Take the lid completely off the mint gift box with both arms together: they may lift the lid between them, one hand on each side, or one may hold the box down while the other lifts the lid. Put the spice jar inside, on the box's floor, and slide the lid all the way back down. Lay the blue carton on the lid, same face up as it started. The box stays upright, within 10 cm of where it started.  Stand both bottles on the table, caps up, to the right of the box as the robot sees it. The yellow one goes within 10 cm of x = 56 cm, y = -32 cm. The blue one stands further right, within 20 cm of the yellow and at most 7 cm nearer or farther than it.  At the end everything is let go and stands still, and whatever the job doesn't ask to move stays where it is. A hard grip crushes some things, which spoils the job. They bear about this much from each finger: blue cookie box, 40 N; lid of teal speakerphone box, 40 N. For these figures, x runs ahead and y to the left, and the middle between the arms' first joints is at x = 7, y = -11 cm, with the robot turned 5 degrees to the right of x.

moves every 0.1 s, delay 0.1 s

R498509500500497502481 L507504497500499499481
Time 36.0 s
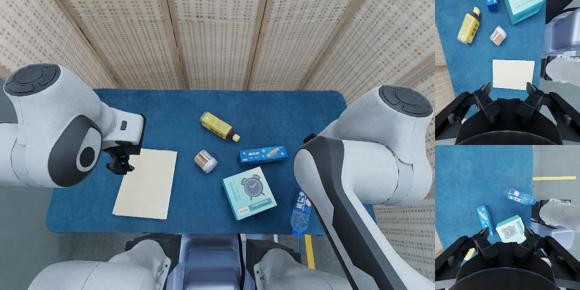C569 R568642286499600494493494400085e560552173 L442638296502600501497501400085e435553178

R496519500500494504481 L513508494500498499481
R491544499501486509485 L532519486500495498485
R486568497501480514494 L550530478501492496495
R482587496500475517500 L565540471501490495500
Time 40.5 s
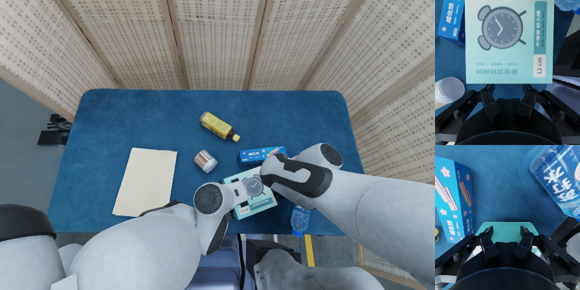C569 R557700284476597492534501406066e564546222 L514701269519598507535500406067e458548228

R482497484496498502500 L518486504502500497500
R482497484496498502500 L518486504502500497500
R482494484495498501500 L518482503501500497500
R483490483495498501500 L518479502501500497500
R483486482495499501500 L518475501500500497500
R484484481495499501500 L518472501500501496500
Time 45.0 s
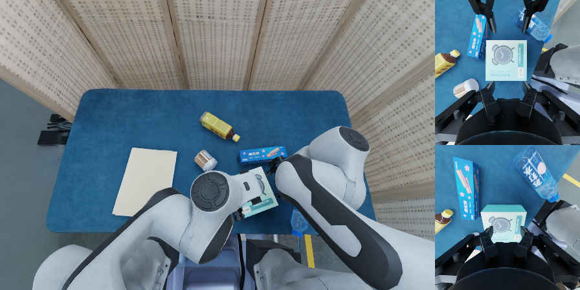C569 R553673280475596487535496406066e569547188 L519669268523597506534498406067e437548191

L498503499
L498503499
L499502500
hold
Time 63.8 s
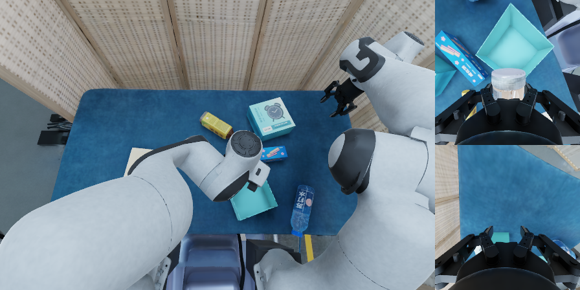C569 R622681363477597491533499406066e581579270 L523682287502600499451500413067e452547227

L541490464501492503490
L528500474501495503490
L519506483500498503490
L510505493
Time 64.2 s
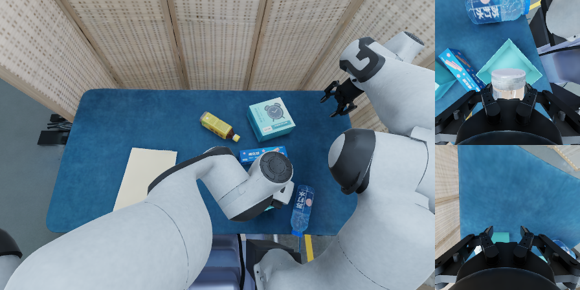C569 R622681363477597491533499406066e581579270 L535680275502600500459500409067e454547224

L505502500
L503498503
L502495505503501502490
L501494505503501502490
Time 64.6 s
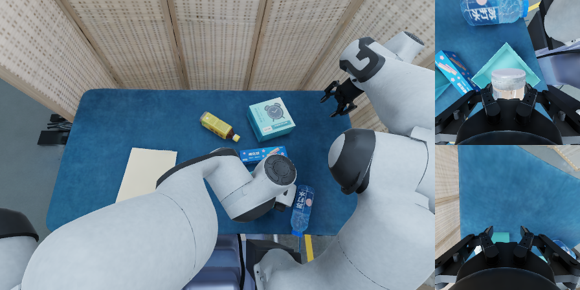C569 R622681363477597491533499406066e581579270 L537682273501600497460498408067e455548228

L501494505503501502490
L500494504503501502490
L499496502
L498497500
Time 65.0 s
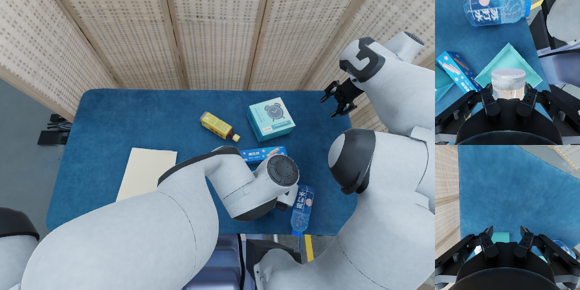C569 R622681363477597491533499406066e581579270 L538681274501600500459500409067e455548228

L497498499
L497498499
L498499500
L498498500
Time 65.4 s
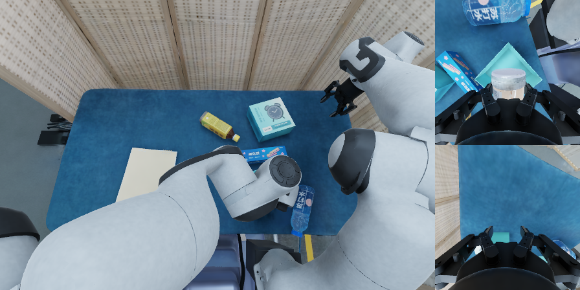C569 R622681363477597491533499406066e581579270 L537681274500600500459500409067e455548228

L499498500
hold
hold
hold
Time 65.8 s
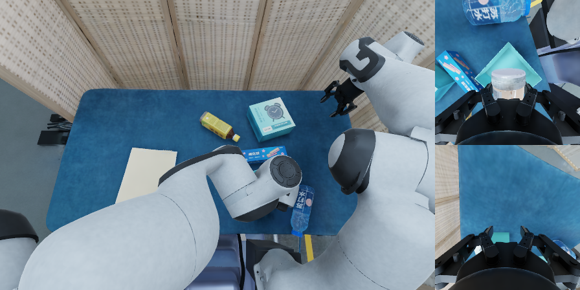C569 R622681363477597491533499406066e581579270 L537680274499600500459500409067e455548227

hold
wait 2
L499510500
L499519501
L500536501
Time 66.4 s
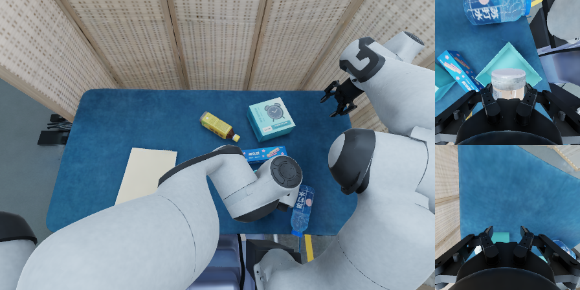C569 R622681363477597491533499406066e581579270 L537680275499600501459501409067e456548228

L502551500498501499490
L505563497497501497490
L507569495496501497490
L508564494495500497490
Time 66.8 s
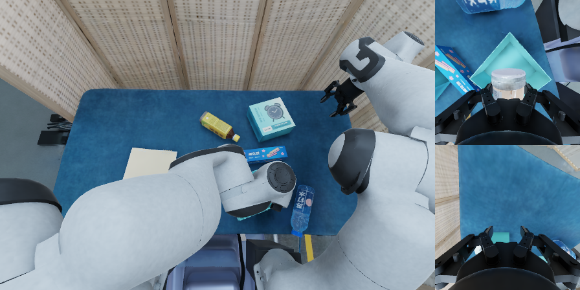C569 R622681363477597491533499406066e581579270 L535691276497600504458502409067e458551237

L509557494496500497490
L511543496497500497490
L513532499498500497490
L513520500498500497490
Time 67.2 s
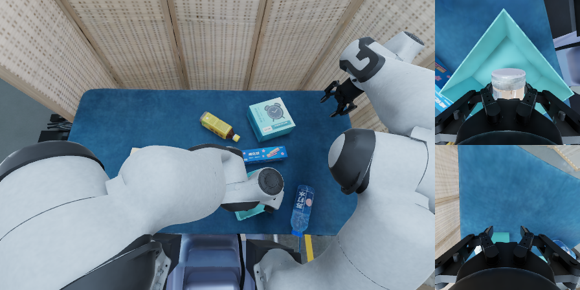C569 R622681363477597491533499406066e581579270 L534706275497600502458500409067e463557249

L512512500498500497490
L511507500499500496518
L510506500499500497518
L509506500499500497518
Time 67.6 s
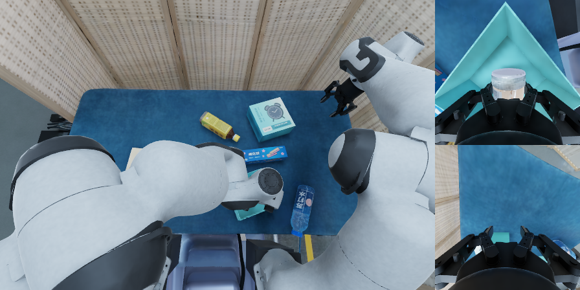C569 R622681363477597491533499406066e581579270 L535709275497600501458500409070e465559251

L508506499499500497512
L506506498
L504506498
L502505499
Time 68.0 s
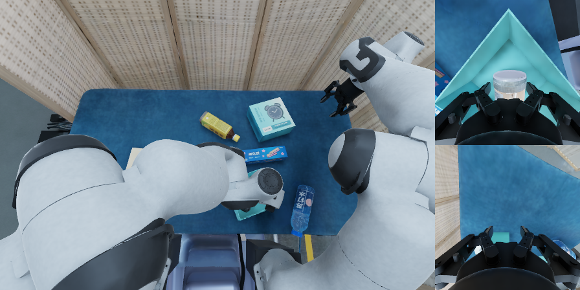C569 R622681363477597491533499406066e581579270 L537709275499600501458500409085e466560252

L501502500
hold
hold
hold
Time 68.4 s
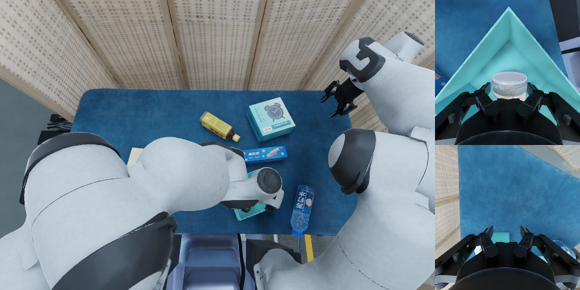C569 R622681363477597491533499406066e581579270 L537710275500600500458500409085e466560253

hold
L499490500
L499482500
L499458500
L497436499
L493427511500498501500
L488426522502495501500
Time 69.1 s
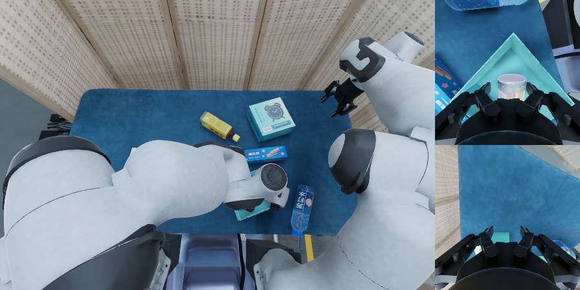C569 R622681363477597491533499406066e581579270 L541701275502600499460500408085e463557249

L485446543501489500482
L486465559500484498482
L490484572498480497486
L494496578496478495495
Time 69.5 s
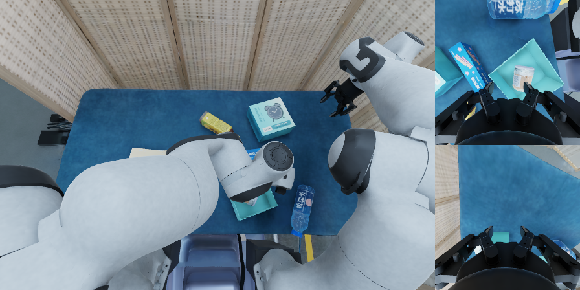C569 R622681363477597491533499406066e581579270 L539684289505600504471505404069e457551240

R493501502 L499502581495476494500
R486501504 L504505581494475493500
R466502508 L508505581494475493500
R449503512 L510504582494475493500
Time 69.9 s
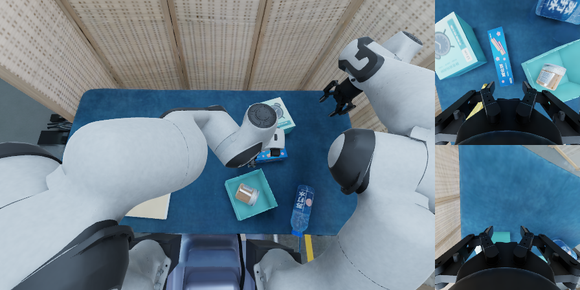C569 R620681364476597491533500406066e580579271 L537682315510599506495506400067e456555250

R432503514 L511503583495475493500
R421502514 L511502584495475493500
R432508510 L511509572495479494500
R447514505 L512516559495483494500
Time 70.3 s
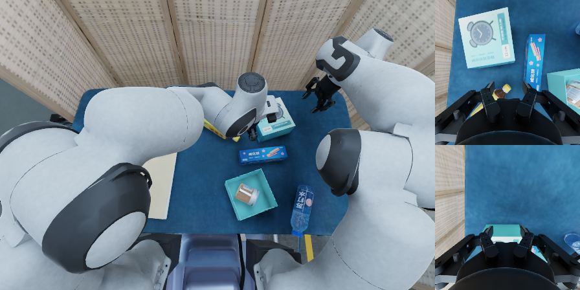C569 R601684371476597491533500406066e575579272 L537682341515598508521505402067e457563262

R473518498 L513523534495489496500
R492520495 L513527515496494497500
R502514494 L512519503496497498500
R504508496 L511509499497499498500
